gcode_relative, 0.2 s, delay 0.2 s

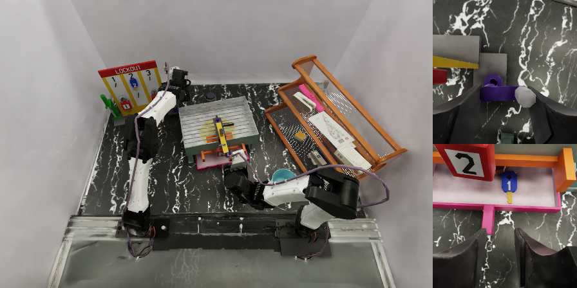R 227 -42 62, 89 23 -39, 25 -97 0, 36. L 586 214 97, 71 25 -66, 31 -95 -3, 57. Camera -192 2 962, 51 2 -86, 1 -100 -2

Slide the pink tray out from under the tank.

T1 G91 G1 X-1.9 Y5.1 Z-3.4 A-0.2 B-0.1 C0.1 S36.2
T2 G91 G1 X0.0 Y0.0 Z0.0 A0.0 B0.0 C0.0 S16.4
